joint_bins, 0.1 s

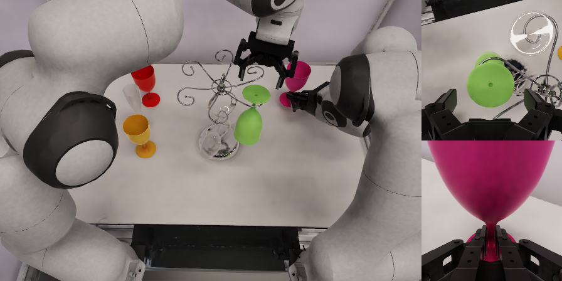R joints 8 30 -16 -129 127 125 159, 616 -281 66, 72 53 -45, 59 -80 2, 9. L joints -20 11 -27 -90 2 90 102, 401 -100 386, -16 9 -98, 25 97 4, 85. Camera -98 9 947, 50 2 -87, 3 -100 -1

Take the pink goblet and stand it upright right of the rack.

122 128 133 129 128 129 126 0 128 128 127 128 128 128 128 255
